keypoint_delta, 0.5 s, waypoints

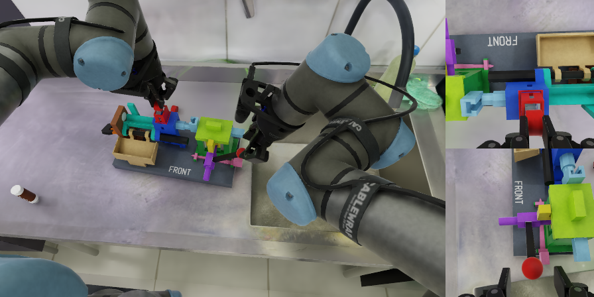R 32 568 316, -41 91 8, 19 0 98, 48. L -186 556 439, 0 100 1, -98 -1 19, 17. Camera 1020, -4 88 48, 100 4 0

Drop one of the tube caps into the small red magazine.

R500500500499500495501500504 L500507499516500499484500505
